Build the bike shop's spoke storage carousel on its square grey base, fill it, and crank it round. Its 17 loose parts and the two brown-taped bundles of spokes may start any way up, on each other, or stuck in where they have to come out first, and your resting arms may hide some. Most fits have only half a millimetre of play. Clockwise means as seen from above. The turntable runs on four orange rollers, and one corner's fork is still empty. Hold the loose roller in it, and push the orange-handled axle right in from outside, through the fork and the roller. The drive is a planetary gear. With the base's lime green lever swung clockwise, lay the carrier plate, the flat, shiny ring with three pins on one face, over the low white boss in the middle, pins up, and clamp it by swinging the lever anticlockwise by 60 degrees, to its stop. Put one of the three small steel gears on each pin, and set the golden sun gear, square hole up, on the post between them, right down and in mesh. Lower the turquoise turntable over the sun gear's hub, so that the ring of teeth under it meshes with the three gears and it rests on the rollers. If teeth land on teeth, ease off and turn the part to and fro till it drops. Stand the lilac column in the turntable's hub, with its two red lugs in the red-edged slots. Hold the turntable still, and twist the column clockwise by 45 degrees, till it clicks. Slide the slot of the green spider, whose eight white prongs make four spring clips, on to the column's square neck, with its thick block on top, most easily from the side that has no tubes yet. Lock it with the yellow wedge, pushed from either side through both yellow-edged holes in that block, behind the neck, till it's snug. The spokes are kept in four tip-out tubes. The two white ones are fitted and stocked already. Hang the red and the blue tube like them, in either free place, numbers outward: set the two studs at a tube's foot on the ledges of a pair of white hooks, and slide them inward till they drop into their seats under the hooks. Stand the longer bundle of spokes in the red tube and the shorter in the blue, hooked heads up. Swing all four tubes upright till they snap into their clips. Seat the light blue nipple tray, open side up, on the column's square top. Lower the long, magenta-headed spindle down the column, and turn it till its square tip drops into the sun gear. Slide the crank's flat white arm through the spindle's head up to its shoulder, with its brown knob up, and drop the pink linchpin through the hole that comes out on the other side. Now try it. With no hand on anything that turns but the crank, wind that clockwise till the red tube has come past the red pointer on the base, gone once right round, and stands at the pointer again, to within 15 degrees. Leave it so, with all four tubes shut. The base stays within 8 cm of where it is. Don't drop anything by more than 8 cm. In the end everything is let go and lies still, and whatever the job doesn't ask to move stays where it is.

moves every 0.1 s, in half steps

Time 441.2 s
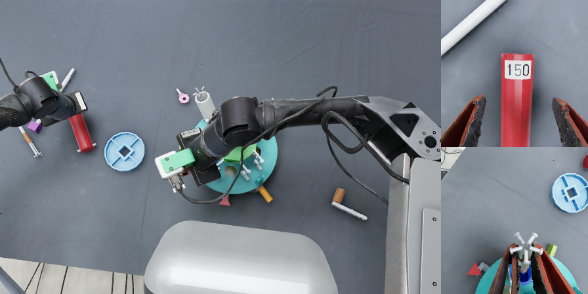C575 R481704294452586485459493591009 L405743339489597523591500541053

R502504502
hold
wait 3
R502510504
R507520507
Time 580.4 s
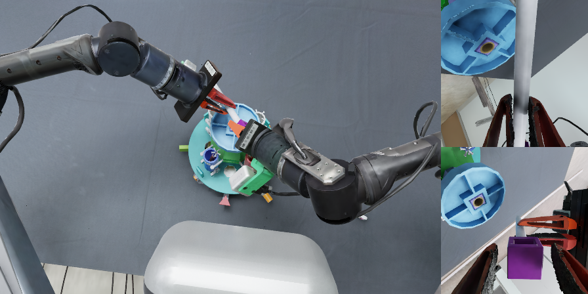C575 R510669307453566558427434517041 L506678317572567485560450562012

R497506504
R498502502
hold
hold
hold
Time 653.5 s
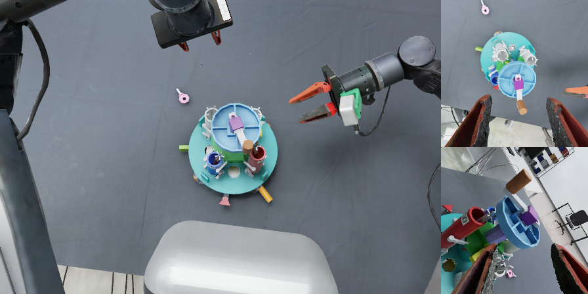C575 R538686321410525465458426553041 L494646333513599508595485527043

L500520514502516500500
L500524518502520500500
L500526520502522500500
L503530522502524500500
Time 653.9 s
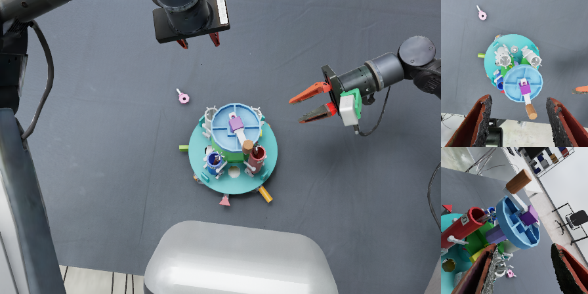C575 R538686321410525465458426553041 L493649335514599506598486513043

L503534522504526500500
L503536524504528500500
L503540524502532500500
L501542526502534500500
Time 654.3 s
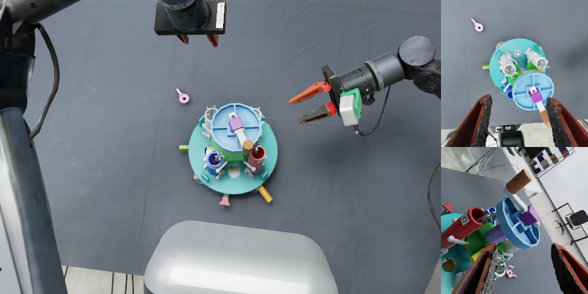C575 R538686321410525465458426553041 L493656340515599505598485489043

L503546524504534500500
L505550524504536502500
L503552526504538502500
L503554526504540502500
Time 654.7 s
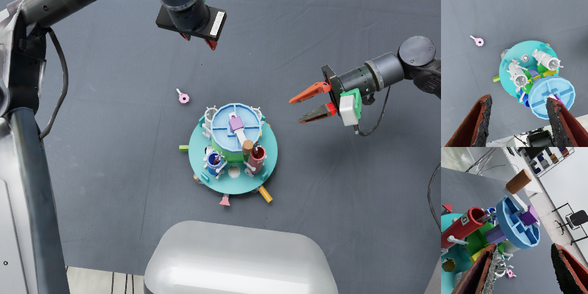C575 R538686321410525465458426553041 L492665345516599504592487463043

L503558524504542500500
L501560524504542500500
L499562522506542501500
L499564522506544501500
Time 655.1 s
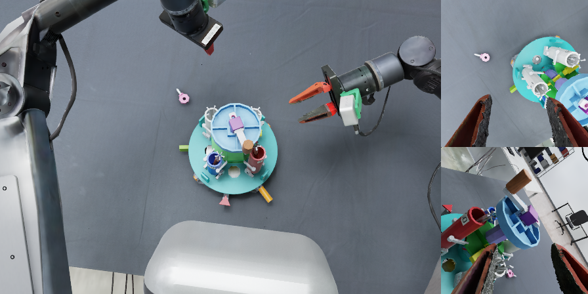C575 R538686321410525465458426553041 L491675349516599503578489439043

L498566520504546502500
L496568521504544502500
L498570518504544502500
L498570516504546502500
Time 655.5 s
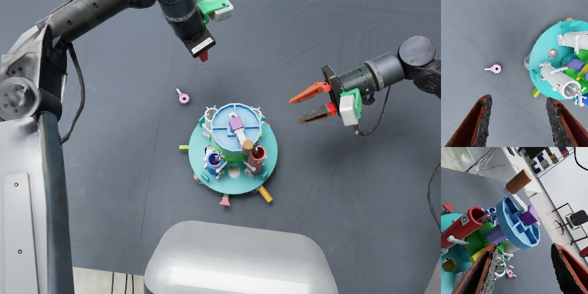C575 R538686321410525465458426553041 L489688354515599500550493414043

L496570515506546501500
L495572513506546501500
L493572511504546502500
L491572509504544502500
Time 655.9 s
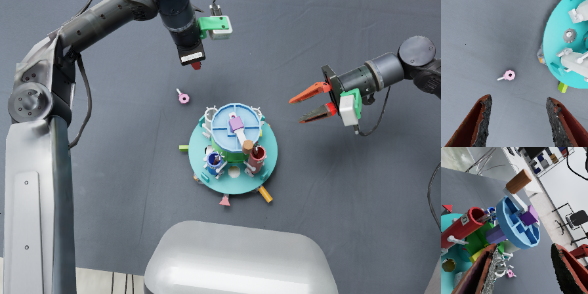C575 R538686321410525465458426553041 L487701356514599499519496402043

L493572507504544502500
L493572505502544502500
L490570503502542502500
L492568501502542502500
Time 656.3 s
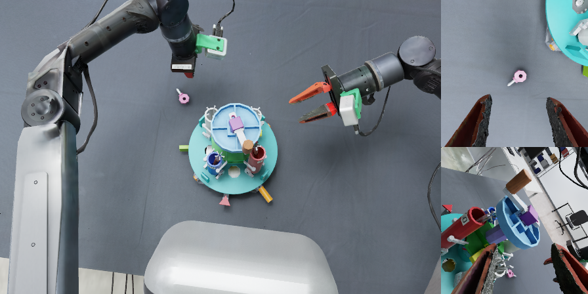C575 R538686321410525465458426553041 L484714358512599497487498401043

L492566501504542502500
L492566499504542502500
L492564497502540502500
L491562495500538502500
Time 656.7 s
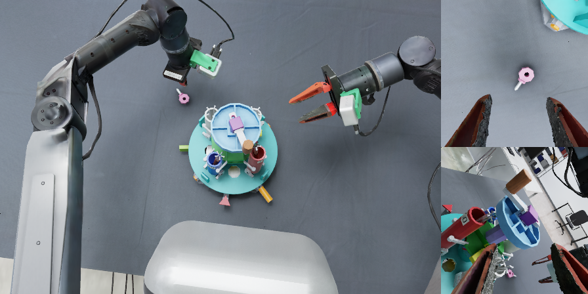C575 R538686321410525465458426553041 L481725358510599496462500408043

L493558495500536502500
L495554493502534502500
L493552493502532500500
L493548493500530500500
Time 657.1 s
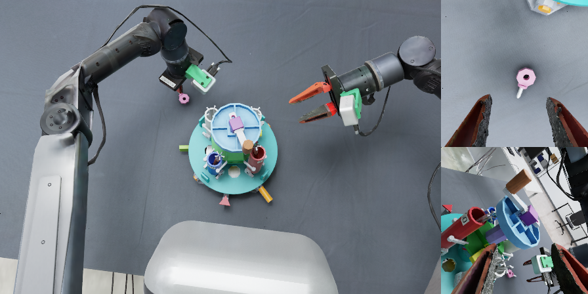C575 R538686321410525465458426553041 L479736356508599494438500422043

L489544493500526502500
L495540495502526502500
L499536494502524500500
L499532494500520500500
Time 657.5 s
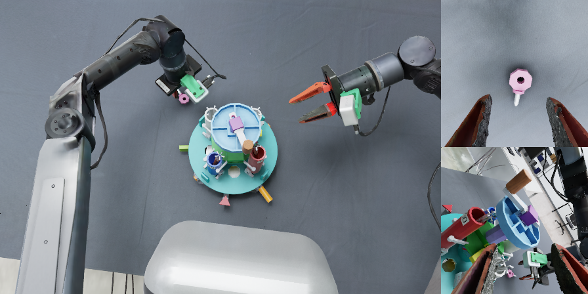C575 R538686321410525465458426553041 L476743355506600493426500433043

L497526494500516500500
L500520496500512500500
L504516498500510500500
L504510500502506500500
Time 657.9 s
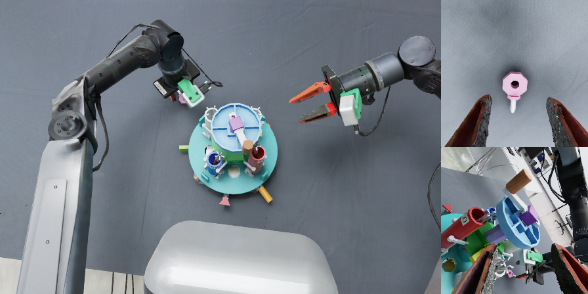C575 R538686321410525465458426553041 L475746355506599491421499438043

L506506499
L506504499
L506502499
L506502499
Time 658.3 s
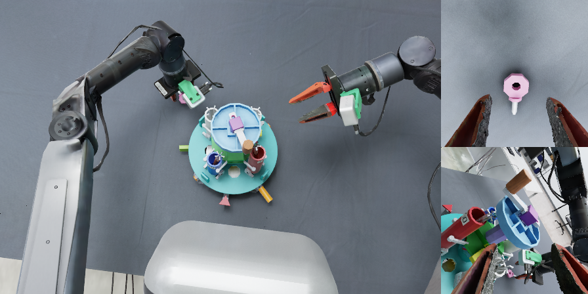C575 R538686321410525465458426553041 L475746355506600492421499439043

L506502499
L504502500
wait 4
L500506502498502500500
L500512502496504498500
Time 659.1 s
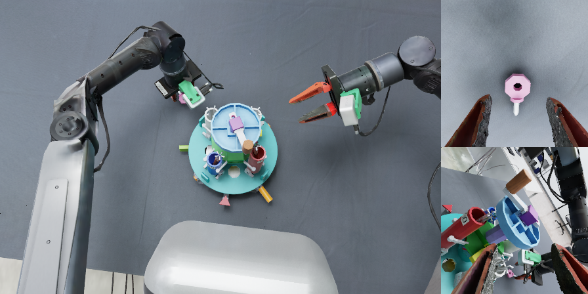C575 R538686321410525465458426553041 L476747355505600492420500440043

L500516502
L502516500496502497500
L504514502
L502512500
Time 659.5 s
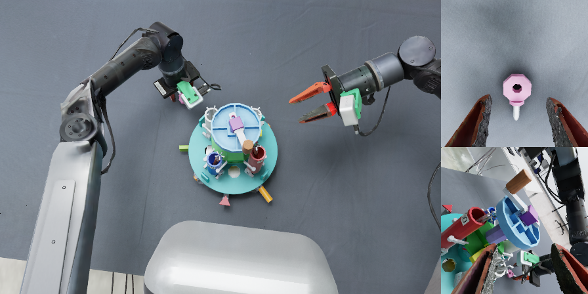C575 R538686321410525465458426553041 L475750356506599490418500442043

L506510497
L504510498
L502510500
L502512500
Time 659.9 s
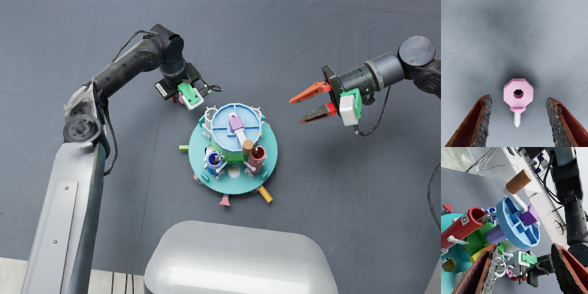C575 R538686321410525465458426553041 L475752355507599490419500442043

L504512498
L504510498
L502510498
L502510498
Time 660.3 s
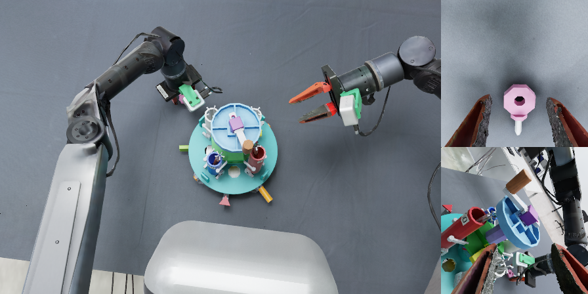C575 R538686321410525465458426553041 L476754355507599490419500442043

L502512498
L502510500
L502506500
hold
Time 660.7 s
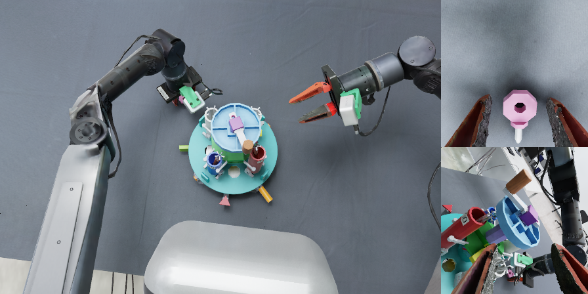C575 R538686321410525465458426553041 L476755355507599489419500442043

hold
hold
L500500500500500500468
L500500500500500500468
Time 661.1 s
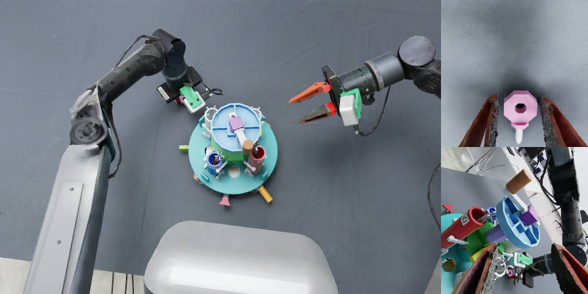C575 R538686321410525465458426553041 L476755355507599489419500442028

L500500500498500500481
L500500500500500500487
L500500500500498500487
L498500498500500500488
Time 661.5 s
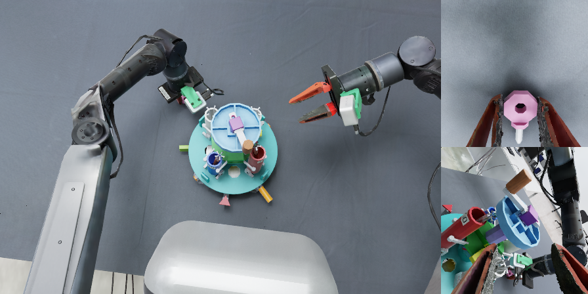C575 R538686321410525465458426553041 L477755355507599490418500442025

L496500500
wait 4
L496464502498500496490
L497426504495498495490
L498398504488494485490
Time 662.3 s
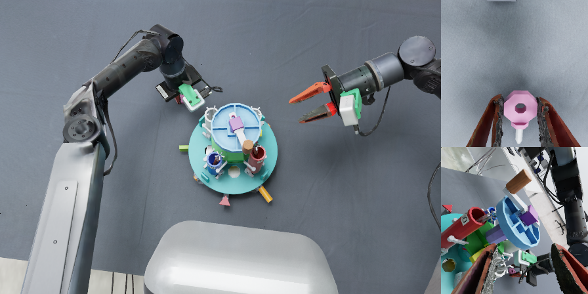C575 R538686321410525465458426553041 L477749353511598485419500441025

L506388503483492476490
L507396495479490472490
L507406493479488472490
L507408493478488470490
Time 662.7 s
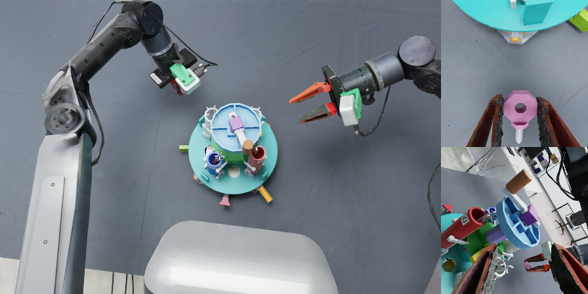C575 R538686321410525465458426553041 L479729351531591472424506435025

L507408493476488471490
L507406493477488473490
L513406492479490472490
L523406487478492470490
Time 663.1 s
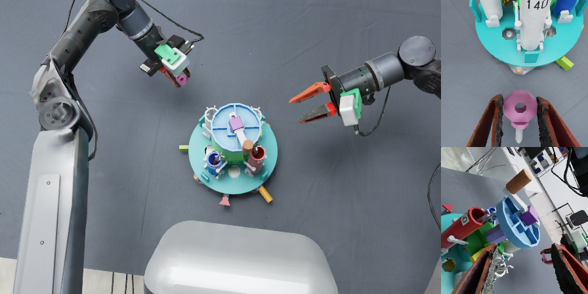C575 R538686321410525465458426553041 L479714349549579462430509429025

L523408487476490471490
L517408488476490471490
L503408490476490471490
L503406490476492469490
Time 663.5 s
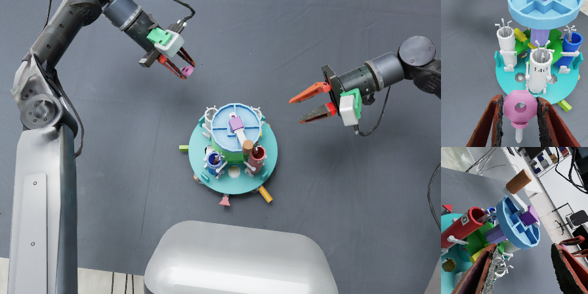C575 R538686321410525465458426553041 L484694346570557456441512420025

L507406489476494469490
L510422485477496473490
L514434480479498476490
L515458478484500482490
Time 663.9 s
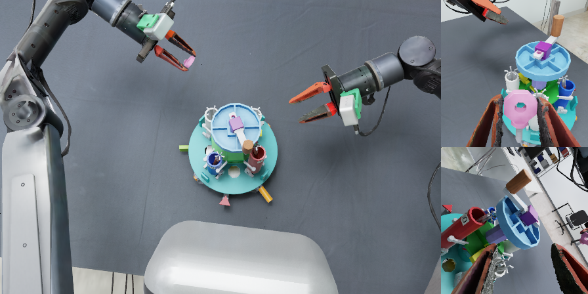C575 R538686321410525465458426553041 L487680343580536453446510416025

L517476476486500486490
L517486478488498487490
L515496476491496489490
L515500474491496489490
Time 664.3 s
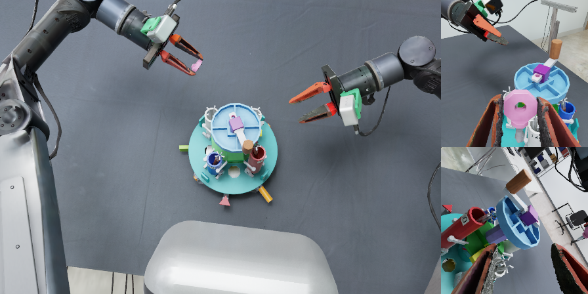C575 R538686321410525465458426553041 L491677339584525452449508414025

L515498472491498489490
L517500474491498489490
L519498474491498489490
L512500480493498493490
